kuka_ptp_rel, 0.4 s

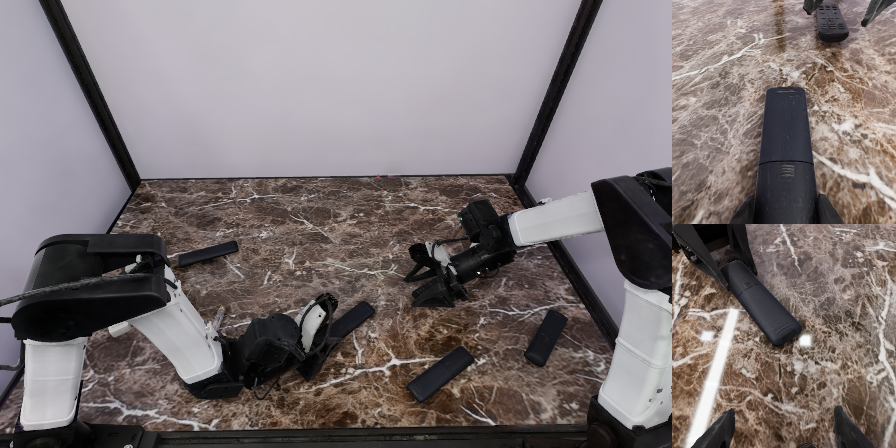R joints 22 111 59 -25 -54 -72, 294 -157 53, -12 82 -56, 99 13 -2, 58. L joints -69 118 36 53 -21 -10, 212 10 14, 62 -64 -46, -72 -69 -2, 37. Camera -174 -20 663, 73 3 -68, 4 -100 -1

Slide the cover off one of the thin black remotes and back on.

R: GRIP(58.4)
L: PTP_REL {A1 -0.11, A2 -0.04, A3 0.14, A4 -0.41, A5 -0.13, A6 0.14}
L: GRIP(0.0)
